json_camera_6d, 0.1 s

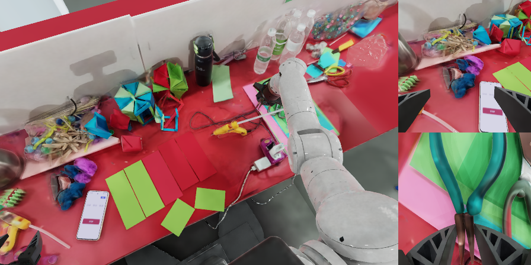R 271 -131 1033, -12 22 97, 82 57 -3, 20. L -464 274 612, -7 -46 88, 100 -8 4, 90. Camera 892, 0 -44 -90
{"right": {"position": [0.271, -0.131, 1.033], "rotation": [0.553, -0.795, 0.250, 0.825, 0.565, -0.026], "gripper": 0.020}, "left": {"position": [-0.464, 0.274, 0.612], "rotation": [-0.050, -0.882, -0.468, 0.996, -0.076, 0.037], "gripper": 0.090}}

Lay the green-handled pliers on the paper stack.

{"right": {"position": [0.274, -0.130, 1.037], "rotation": [0.553, -0.796, 0.246, 0.825, 0.564, -0.030], "gripper": 0.000}, "left": {"position": [-0.464, 0.274, 0.612], "rotation": [-0.050, -0.882, -0.468, 0.996, -0.076, 0.037], "gripper": 0.090}}
